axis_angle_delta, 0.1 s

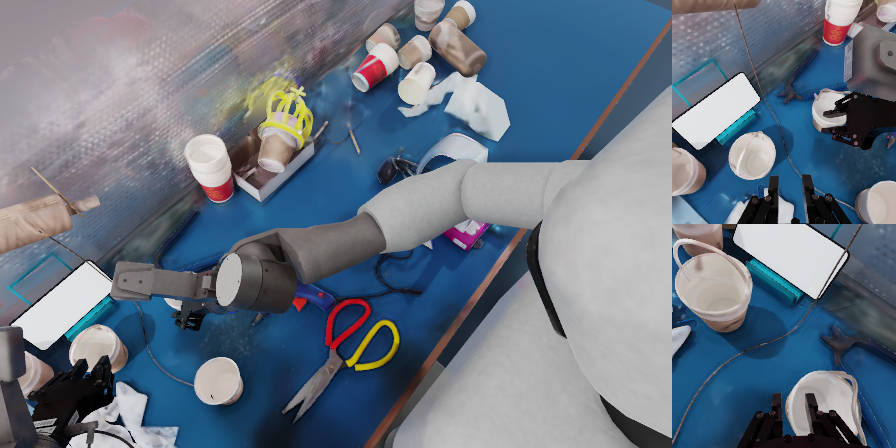R 462 166 61, 55 34 -76, 65 -75 13, 22. L 421 294 177, 58 -46 -67, -62 -79 0, 21. Camera 114 158 765, 33 -36 -87, -72 -69 1

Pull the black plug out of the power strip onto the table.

right position: -1.1 -0.1 3.2; rotation: 0.84 -0.34 0.41 0.5; gripper: 2.2
left position: 0.0 0.0 0.0; gripper: 2.2
